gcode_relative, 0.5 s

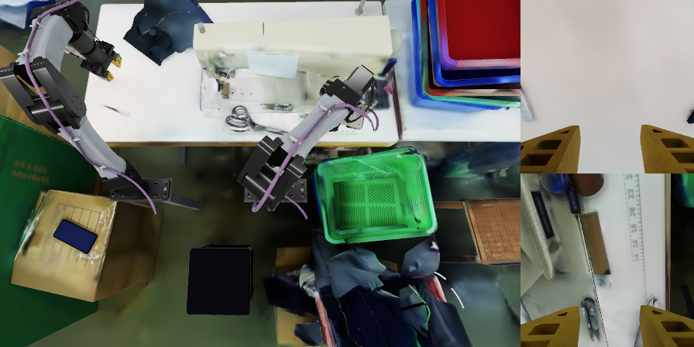R 211 -381 127, 28 -6 -96, -95 16 -29, 34. L 393 320 101, 7 0 -100, 91 -40 6, 36. Camera -122 -199 873, 20 2 -98, 1 -100 -2

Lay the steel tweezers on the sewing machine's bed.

T1 G91 G1 X-20.1 Y-36.7 Z18.0 A0.2 B4.7 C-1.1 S34.2
T2 G91 G1 X-45.9 Y21.0 Z-21.5 A0.0 B2.9 C0.2 S31.5
